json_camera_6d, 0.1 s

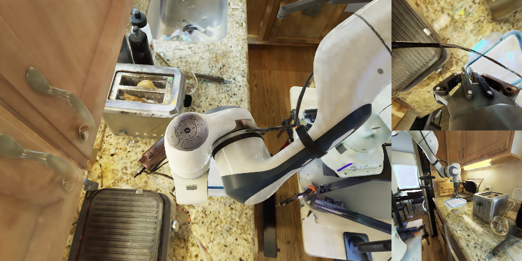R -13 154 712, 0 45 89, 67 -66 34, 16. Camera 828, 0 -46 -89
{"arm": {"position": [-0.013, 0.154, 0.712], "rotation": [-0.746, -0.595, 0.300, 0.666, -0.664, 0.341], "gripper": 0.016}}

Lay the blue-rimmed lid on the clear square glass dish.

{"arm": {"position": [-0.011, 0.154, 0.710], "rotation": [-0.746, -0.595, 0.298, 0.665, -0.664, 0.342], "gripper": 0.000}}
